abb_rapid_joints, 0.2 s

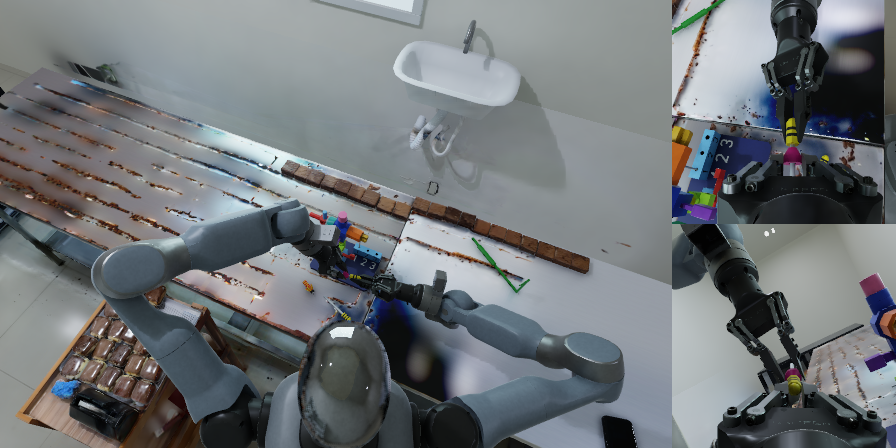R joints -146 -23 84 111 104 18 -43, 401 -22 191, 19 98 6, 88 -14 -46, 14. L joints 98 56 -75 -107 -77 21 47, 407 5 196, 1 -46 -89, -98 19 -11, 20. Camera -125 12 1229, 56 2 -83, 7 -100 2
T_ROB_R: MoveAbsJ [-146.1,-23.0,83.8,111.0,104.1,18.3,-43.5], vmax, fine, tool0;
T_ROB_R: g_MoveTo 13.9;
T_ROB_L: MoveAbsJ [98.0,56.4,-74.5,-107.1,-77.2,20.7,47.1], vmax, fine, tool0;
T_ROB_L: g_MoveTo 20.0;

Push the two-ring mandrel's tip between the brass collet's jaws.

T_ROB_R: g_MoveTo 0.2;
T_ROB_L: MoveAbsJ [98.0,56.4,-74.4,-107.1,-77.3,20.6,47.1], vmax, fine, tool0;
T_ROB_L: g_MoveTo 7.4;
